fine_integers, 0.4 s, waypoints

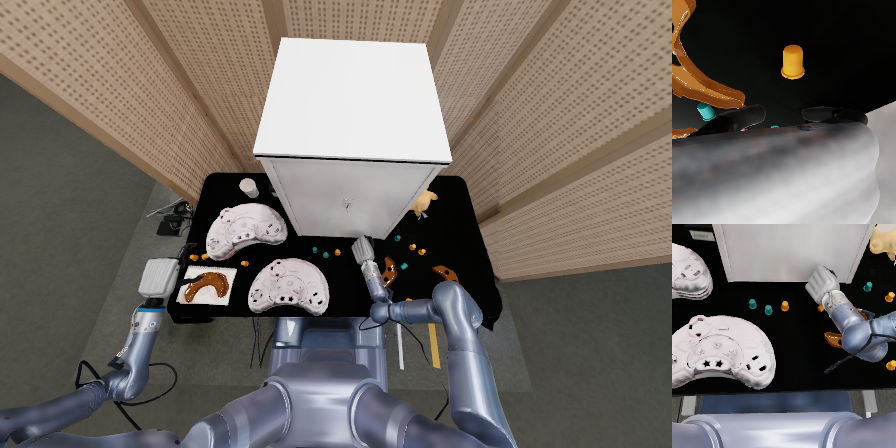R 443 -182 66, 20 -50 -84, 84 54 -11, 35, tips 5 99 113, -7 130 139, -14 88 86, -30 82 72, -47 87 67. L 348 421 245, 47 -33 -82, 88 13 45, 94, tips -15 83 138, -11 163 139, 8 84 88, 24 83 75, 41 91 65. Camera 222 -24 901, 37 -1 -93, 0 -100 2
44278,-18182,6607,12395,23561,-4997,3527,531,9902,11314,-673,12972,13917,-1369,8822,8575,-2954,8200,7249,-4697,8731,6656,34798,42077,24550,17497,18432,1164,9399,-1463,8299,13810,-1134,16289,13860,833,8412,8837,2379,8349,7478,4091,9097,6510

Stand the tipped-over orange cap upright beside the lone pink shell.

43608,-16401,3709,11590,22661,-6775,3418,531,9901,11315,-673,12974,13917,-1369,8822,8575,-2954,8200,7249,-4697,8731,6656,34798,42077,24550,17497,18432,1164,9400,-1463,8299,13810,-1134,16289,13860,833,8412,8837,2379,8349,7478,4091,9097,6510
